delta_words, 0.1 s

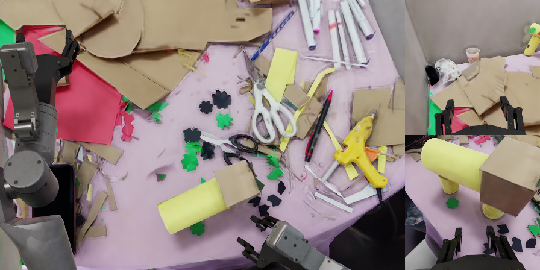R 86 980 41, -68 58 45, 55 -1 84, 39. L -259 834 349, -6 27 96, 100 0 7, 72. Camera 1039, 0 98 22, 100 0 0

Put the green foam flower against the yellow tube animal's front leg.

R left 36 down 6 away 1 tipaway 0 close 1
